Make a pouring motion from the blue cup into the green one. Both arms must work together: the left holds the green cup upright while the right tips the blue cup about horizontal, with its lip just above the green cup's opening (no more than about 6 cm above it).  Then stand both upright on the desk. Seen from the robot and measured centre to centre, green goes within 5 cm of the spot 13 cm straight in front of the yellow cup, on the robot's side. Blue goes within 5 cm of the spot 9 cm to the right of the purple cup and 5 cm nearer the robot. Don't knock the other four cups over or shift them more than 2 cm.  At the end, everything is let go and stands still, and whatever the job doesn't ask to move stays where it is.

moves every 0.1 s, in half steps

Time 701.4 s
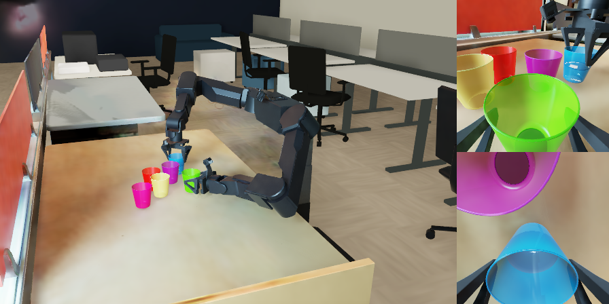C520 R440677712500600499407500538085e449596782 L459679666414508551551499586083e541652581

R502502501500500500514 L501502498498500499519
hold
L498496499
L499496497
L499496497
R500482500 L515494489
R500464500 L532490478
R499440497499500502508 L555486464500500500507
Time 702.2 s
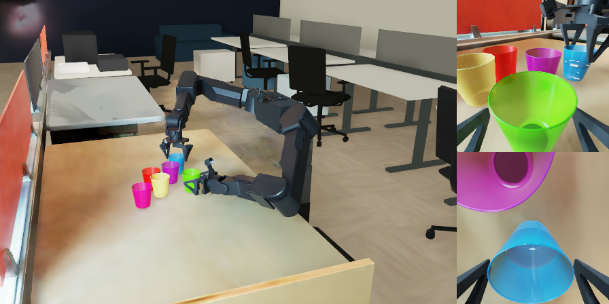C520 R440674712500600500408500538094e450594783 L461678664414508551551500586094e544651580

R498428495497500501508 L569484460501500498507
R501448498497498501505 L553488475
R499458502 L544484485
R502462505 L542478486
R500458500e516464504 L543480478
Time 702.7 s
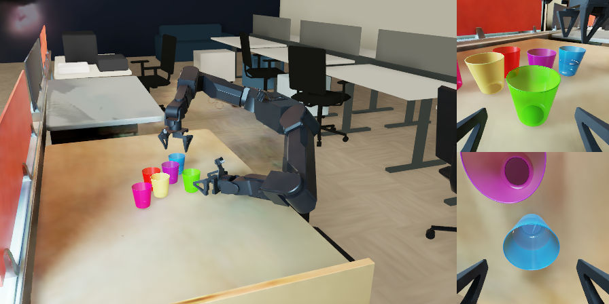C520 R440663711500600499407500538099e452589784 L471675657414508550551499586099e554645575

R500462500e516462502 L537484482
R498472506 L532486491
R501486503 L524488494
R502480501 L528484489
R502468501 L534480485
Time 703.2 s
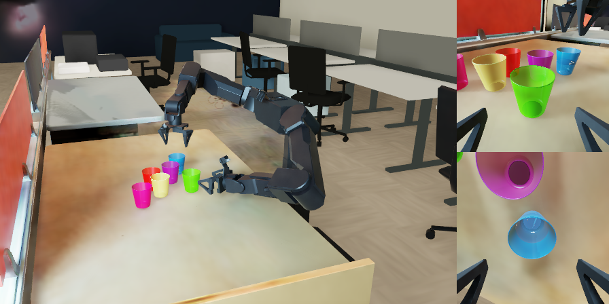C520 R440658712500600500407500538099e454584785 L476673655414508551551500586099e560641574

R498472499 L529482488e539484494
R499486497e507482498 L517490496e522496498
R501494498e504486495 L507490498
R497494503 L503486497
L503486497
